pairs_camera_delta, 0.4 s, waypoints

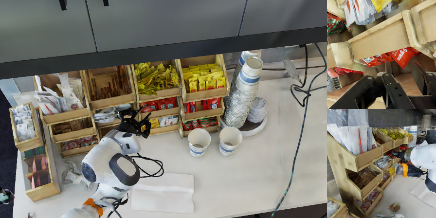R -70 14 1327, 47 -53 70, -80 -59 8, 34. Camera 1323, 0 -55 -83

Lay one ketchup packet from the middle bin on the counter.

position x=+6 y=-15 z=+17 rotation rx=-1.2 ry=+0.4 rz=-0.1 grip=+1
